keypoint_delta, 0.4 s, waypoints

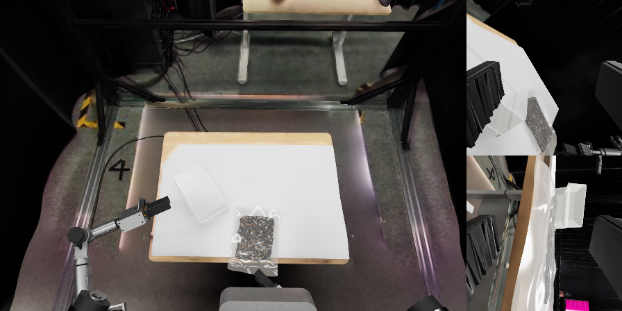R 75 1288 149, -69 11 72, -7 -99 8, 68. L -263 1102 377, 91 0 41, 24 -82 -52, 72. Camera 1292, -2 89 46, 100 2 0

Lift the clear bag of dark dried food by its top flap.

R468503531496492499499501498 L500500500501496498499504502
